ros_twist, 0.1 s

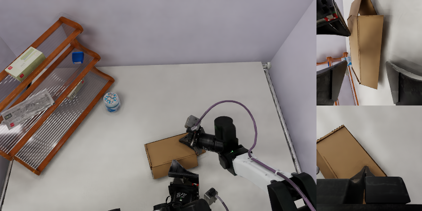R 348 -99 69, 39 82 -42, 90 -43 0, 0. L 237 -73 50, 87 -26 -42, -46 -11 -88, 86. Camera 58 13 918, 46 -3 -89, -4 -100 1

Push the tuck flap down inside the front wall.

right_twist: {linear: {x: 0.000, y: 0.000, z: 0.000}, angular: {x: 0.00, y: 0.00, z: 0.00}}
right_gripper: {position: 0.000}
left_twist: {linear: {x: 0.016, y: 0.004, z: 0.000}, angular: {x: 0.00, y: 0.00, z: 0.00}}
left_gripper: {position: 0.087}
